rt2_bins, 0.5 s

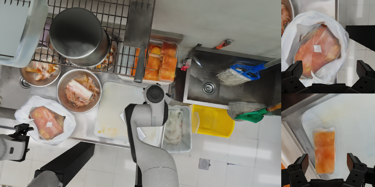R 619 -226 120, 4 -1 -100, -91 42 -4, 62. L 323 297 309, -4 -1 -100, -100 0 4, 85. Camera 562 -169 1118, 6 0 -100, 16 -99 1

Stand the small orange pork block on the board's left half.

0 128 128 110 127 136 128 70 128 128 128 128 128 128 0
